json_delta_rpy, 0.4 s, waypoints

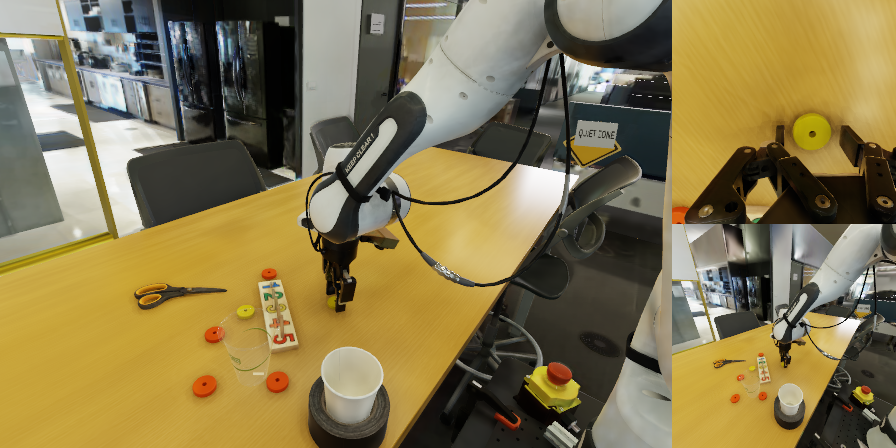R 527 -31 16, 1 1 -100, -88 47 0, 58. Camera 112 459 516, 59 -68 -44, -74 -67 5

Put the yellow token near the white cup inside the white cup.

{"arm": {"grip": 0.16}}
